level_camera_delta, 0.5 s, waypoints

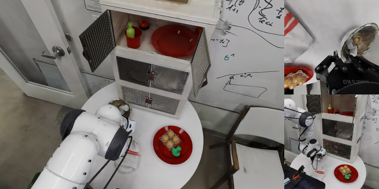R -106 1135 508, 7 90 42, -52 -33 79, 32. Camera 1224, 0 84 54, 100 0 0

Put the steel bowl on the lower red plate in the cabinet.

R491530512502498500499
